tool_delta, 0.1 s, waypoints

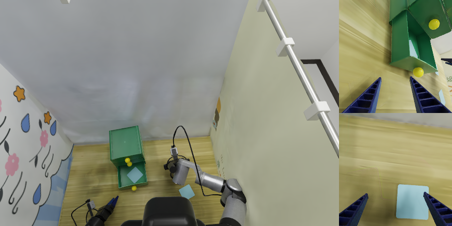R 44 1298 372, -12 86 49, 97 -1 24, 96. L -324 1317 153, 33 44 83, 64 -75 14, 51. Camera 1368, 0 87 49, 100 0 0

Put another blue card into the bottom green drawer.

R494531514498495505501 L500501501500501499501
